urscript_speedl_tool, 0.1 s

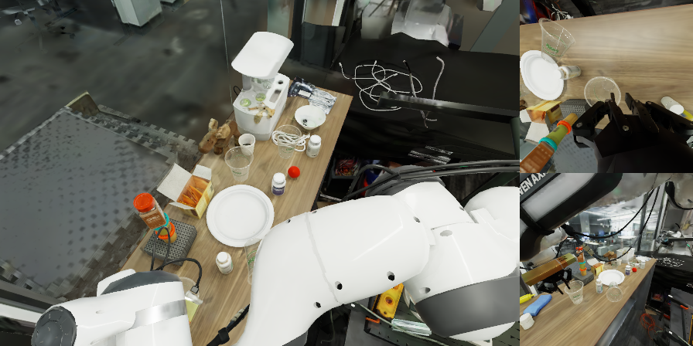R -211 712 93, 10 97 20, -39 22 -89, 25. Camera 835, 0 82 57, 100 0 0

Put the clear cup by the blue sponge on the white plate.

speedl(in_tool([0.001, -0.002, 0.034, 0.00, 0.00, 0.00]), a=5)
rq_move(175)
